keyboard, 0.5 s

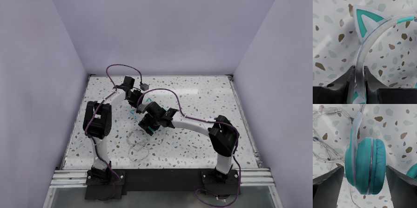R -30 869 416, -49 82 31, 52 -1 85, 75. L -104 898 574, 48 83 27, 71 -19 -68, 14. Camera 965, 0 83 55, 100 0 0

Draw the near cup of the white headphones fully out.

R> d5 r13 s2 z2 L> x14
